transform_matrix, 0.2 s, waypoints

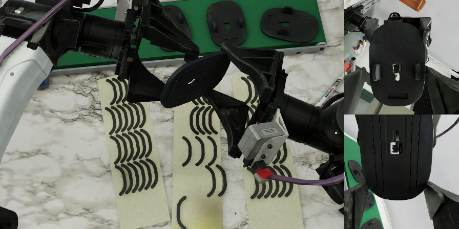R 293 -7 303, 32 93 19, 42 -31 85, 79. L 288 51 328, -6 -93 -35, 38 -35 86, 87. Camera 4 0 852, 38 10 -92, 4 -99 -9
right matrix: -0.852 0.417 0.318 0.293 0.193 -0.314 0.930 -0.007 0.487 0.853 0.187 0.303; gripper: 0.079
left matrix: 0.921 0.384 -0.061 0.288 0.083 -0.347 -0.934 0.051 -0.380 0.855 -0.352 0.328; gripper: 0.087

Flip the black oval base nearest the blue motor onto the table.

right matrix: -0.852 0.416 0.319 0.284 0.192 -0.317 0.929 -0.017 0.487 0.852 0.190 0.304; gripper: 0.061
left matrix: 0.920 0.387 -0.063 0.299 0.082 -0.348 -0.934 0.061 -0.383 0.854 -0.352 0.327
